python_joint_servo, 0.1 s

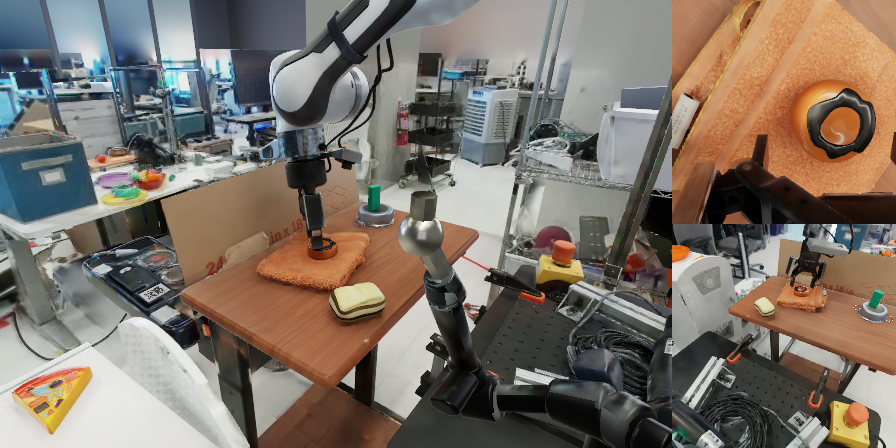R joints 1 42 8 -91 0 122 -43, 631 107 54, -22 6 -97, -75 63 21, 87. Camera 157 597 392, 60 -69 -40, -76 -65 0
arm.servo_j([0.025, 0.736, 0.132, -1.593, -0.008, 2.125, -0.756])
arm.gripper.move(0.087)

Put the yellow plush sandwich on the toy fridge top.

arm.servo_j([0.025, 0.730, 0.132, -1.594, -0.008, 2.121, -0.753])
